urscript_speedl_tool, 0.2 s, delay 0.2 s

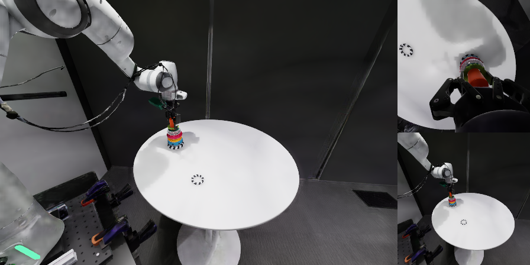R -152 401 787, -1 100 0, -61 0 79, 66. Camera 544, 0 49 87, 100 0 0

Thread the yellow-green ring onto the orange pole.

speedl(in_tool([0.000, 0.000, 0.005, 0.00, 0.00, 0.00]), a=5)
rq_move(26)
